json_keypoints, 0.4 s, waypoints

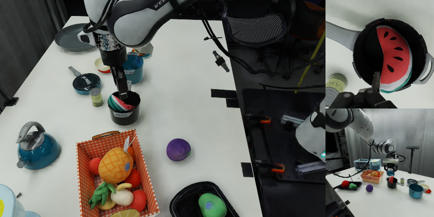R 663 -35 155, -2 2 -100, -44 90 3, 68. Camera 481 507 668, 6 -68 -74, -100 -9 0
{"arm": {"points": [666.1, -37.7, 274.4, 682.5, -74.5, 153.2, 644.2, 4.3, 155.8]}}

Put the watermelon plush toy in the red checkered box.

{"arm": {"points": [677.5, -33.8, 220.4, 697.8, -72.5, 100.3, 656.1, 5.0, 100.5]}}
